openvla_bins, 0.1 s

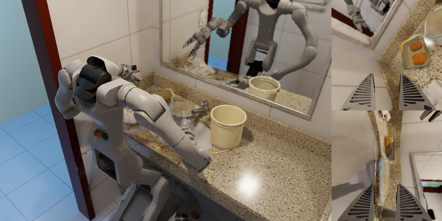R 110 39 1803, -2 -45 89, -1 -89 -45, 59. L -181 -230 1872, 36 0 93, 20 98 -8, 72. Camera 1087, 0 -83 -56

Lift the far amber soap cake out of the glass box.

128 127 127 128 128 128 127 128 128 128 128 128 128 152
